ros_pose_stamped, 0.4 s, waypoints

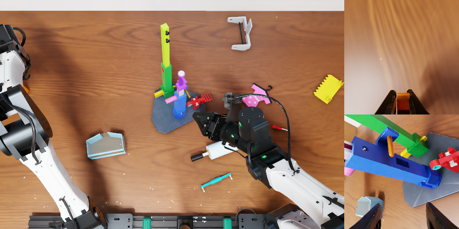R 296 -44 133, 57 68 -47, 17 -66 -74, 39. L 446 570 62, 6 59 -81, 96 -25 -11, 10. Camera 29 36 909, 33 0 -94, 0 -100 0
right_pose: {position: {x: 0.2957, y: -0.0443, z: 0.1333}, orientation: {x: -0.857, y: 0.050, z: -0.306, w: 0.412}}
right_gripper: {position: 0.0393}
left_pose: {position: {x: 0.4461, y: 0.5703, z: 0.0620}, orientation: {x: -0.763, y: -0.566, z: -0.210, w: 0.230}}
left_gripper: {position: 0.0097}

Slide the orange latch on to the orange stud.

right_pose: {position: {x: 0.2575, y: -0.0034, z: 0.1769}, orientation: {x: -0.841, y: 0.165, z: -0.249, w: 0.451}}
right_gripper: {position: 0.0394}
left_pose: {position: {x: 0.4414, y: 0.5200, z: 0.1032}, orientation: {x: -0.750, y: -0.620, z: -0.177, w: 0.147}}
left_gripper: {position: 0.0000}
